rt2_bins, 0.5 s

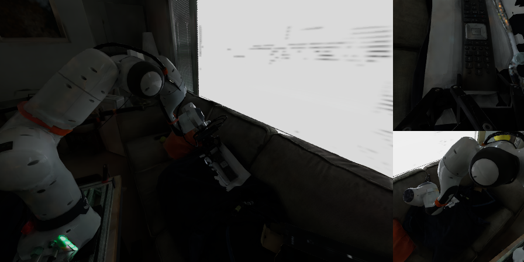R 656 260 398, 40 -39 -83, -90 1 -44, 52. Camera 282 -447 969, 29 84 -46, 94 -34 -2

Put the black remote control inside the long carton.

0 118 81 147 93 144 162 219
